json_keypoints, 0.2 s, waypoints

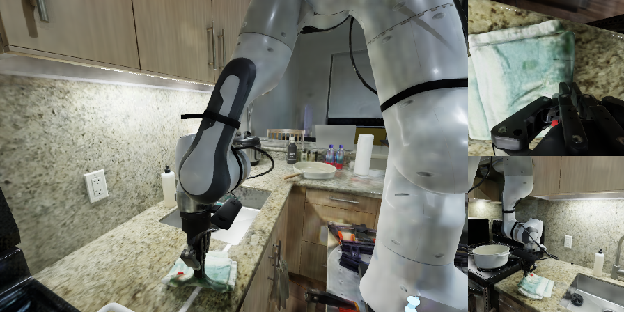R 425 100 83, -9 13 -99, -19 97 14, 9. Camera 164 437 488, 41 -88 -24, -91 -42 -2
{"arm": {"points": [436.0, 84.8, 202.0, 427.9, 86.4, 81.4, 422.3, 114.3, 85.6]}}

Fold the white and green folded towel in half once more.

{"arm": {"points": [450.2, 31.1, 246.2, 433.5, 50.0, 128.4, 428.8, 68.7, 133.8]}}
